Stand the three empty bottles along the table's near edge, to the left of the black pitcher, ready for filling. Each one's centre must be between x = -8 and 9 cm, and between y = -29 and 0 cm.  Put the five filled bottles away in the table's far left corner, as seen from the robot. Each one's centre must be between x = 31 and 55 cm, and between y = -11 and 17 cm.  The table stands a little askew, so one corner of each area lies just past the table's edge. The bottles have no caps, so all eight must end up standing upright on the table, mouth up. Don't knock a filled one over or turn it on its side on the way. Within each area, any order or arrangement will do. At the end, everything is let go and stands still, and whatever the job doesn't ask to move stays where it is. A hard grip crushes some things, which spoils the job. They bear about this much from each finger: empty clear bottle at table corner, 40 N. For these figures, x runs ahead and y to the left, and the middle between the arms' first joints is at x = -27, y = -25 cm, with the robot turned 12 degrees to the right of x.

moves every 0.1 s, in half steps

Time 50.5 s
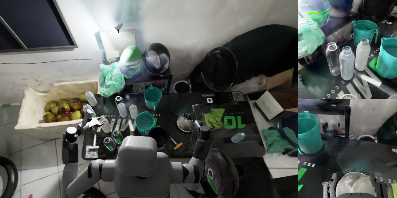C561 R582801390483558579598499522070e570794268 L417805377553558562577499436036e394774255

L502490502
L500492502
L500496502
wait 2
L495498514500498500490e497502510
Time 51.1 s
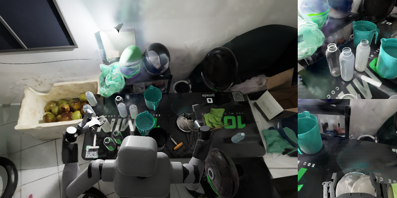C561 R582801390483558579598499522070e570794268 L417804378553557563576500436036e393775257

L482500550502488496490e497510532
L464506594503474494490e497518560
L449510625503466494490e498520585
L441510642502462496490e497516603
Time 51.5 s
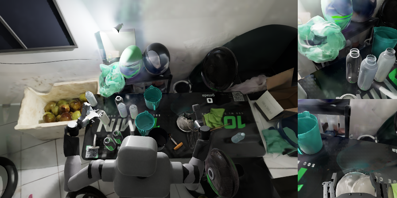C561 R582801390483558579598499522070e570794268 L408806398541554573588498452036e393777268

L433506645500460498490e498506611
L430502633498462502490e498496609
L432496611496466504490e497486597
L443492583495474507490e497482577
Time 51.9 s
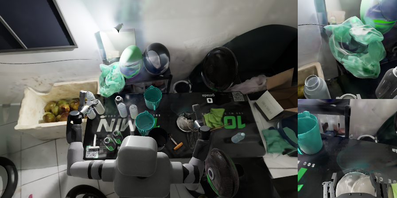C561 R582801390483558579598499522070e570794268 L393807422520557580597498477036e392777287

L462492550497484506490e498486548
L486494521500494502490e500494520
L498500504
hold
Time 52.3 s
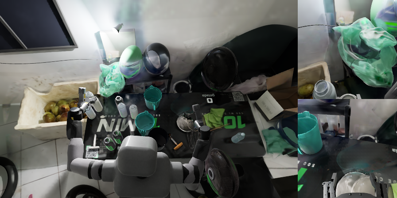C561 R582801390483558579598499522070e570794268 L390806426515557581598500482036e392775292

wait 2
L500512500
L500522500
L500528500
L502522500
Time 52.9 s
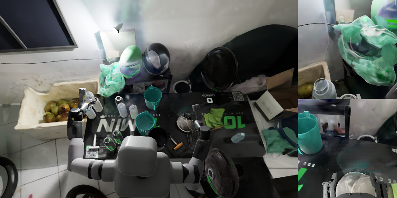C561 R582801390483558579598499522070e570794268 L390809426515557581598500482036e393776292

L502518500
L500516500
L500514498
L502508498498500500520
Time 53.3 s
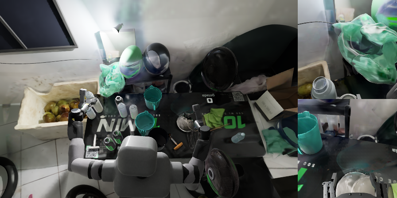C561 R582801390483558579598499522070e570794268 L390811427515557581598500482037e393776292

L502506498498500500520
L502506498498500500517
L500510496
L500510496
